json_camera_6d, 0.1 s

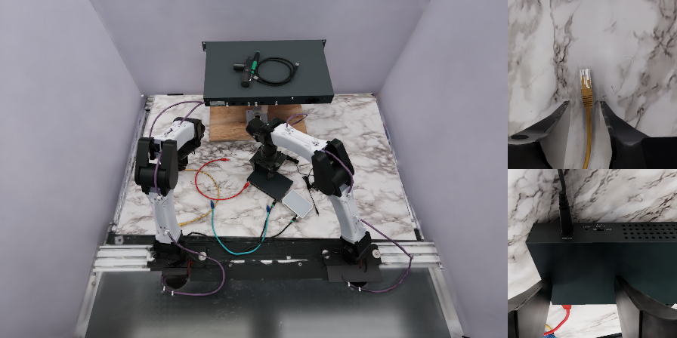R 37 12 1019, 2 46 89, 81 51 -28, 59. L -325 -11 1016, -73 43 53, -15 -86 49, 29. Camera 933, 0 -49 -87
{"right": {"position": [0.037, 0.012, 1.019], "rotation": [0.585, -0.726, 0.361, 0.811, 0.514, -0.281], "gripper": 0.059}, "left": {"position": [-0.325, -0.011, 1.016], "rotation": [-0.664, -0.280, -0.693, -0.147, -0.860, 0.488], "gripper": 0.029}}

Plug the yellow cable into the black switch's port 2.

{"right": {"position": [0.046, 0.030, 1.038], "rotation": [0.583, -0.728, 0.362, 0.809, 0.475, -0.346], "gripper": 0.060}, "left": {"position": [-0.325, -0.005, 1.030], "rotation": [-0.664, -0.280, -0.693, -0.147, -0.860, 0.489], "gripper": 0.025}}
